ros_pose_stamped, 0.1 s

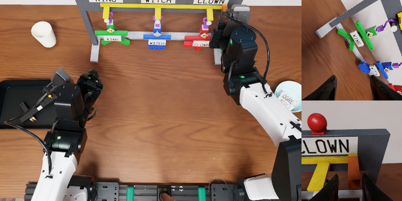R 497 -174 263, 98 0 -20, 0 -100 -2, 26. L 328 225 205, 90 -7 -44, 34 -52 78, 40. Camera 10 43 892, 34 1 -94, 1 -100 0
right_pose: {position: {x: 0.4971, y: -0.1735, z: 0.2627}, orientation: {x: -0.775, y: 0.005, z: -0.632, w: 0.007}}
right_gripper: {position: 0.0256}
left_pose: {position: {x: 0.3284, y: 0.2248, z: 0.2048}, orientation: {x: 0.748, y: 0.400, z: 0.448, w: 0.283}}
left_gripper: {position: 0.0401}

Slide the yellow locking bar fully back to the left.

right_pose: {position: {x: 0.4608, y: -0.1777, z: 0.2642}, orientation: {x: -0.778, y: 0.005, z: -0.628, w: 0.007}}
right_gripper: {position: 0.0313}
left_pose: {position: {x: 0.3283, y: 0.2248, z: 0.2046}, orientation: {x: 0.748, y: 0.400, z: 0.448, w: 0.283}}
left_gripper: {position: 0.0405}
